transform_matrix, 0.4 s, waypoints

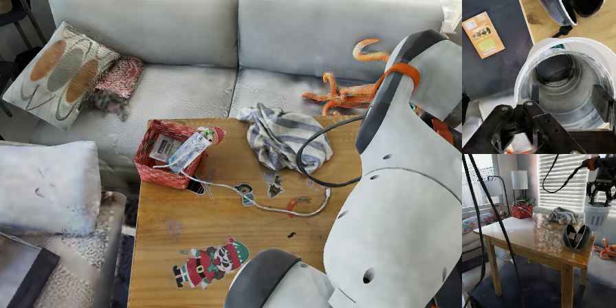R 642 -240 138, -1 7 -100, 1 100 7, 59. Camera 143 24 800, 53 13 -84, 25 -97 1
matrix: -1.000 0.010 -0.007 0.642 0.009 0.997 0.073 -0.240 0.008 0.073 -0.997 0.138; gripper: 0.059

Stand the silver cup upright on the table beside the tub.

matrix: -1.000 0.013 -0.007 0.643 0.012 0.997 0.071 -0.241 0.008 0.071 -0.997 0.125; gripper: 0.060
